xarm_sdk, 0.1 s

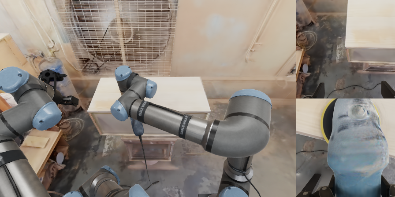R 469 95 1153, 12 -7 -99, 22 -97 9, 64. L 373 390 1325, 48 1 -88, 0 -100 -1, 87. Camera -118 15 1861, 70 -1 -72, -2 -100 -1
right.set_servo_cartesian([469.3, 95.0, 1152.9, 174.6, -5.6, 13.2])
right.set_gripper_position(617)
left.set_servo_cartesian([372.8, 390.2, 1324.9, -179.3, -28.5, -0.3])
left.set_gripper_position(845)

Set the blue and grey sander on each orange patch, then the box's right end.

right.set_servo_cartesian([471.1, 91.8, 1167.0, 174.6, -5.5, 13.2])
right.set_gripper_position(226)
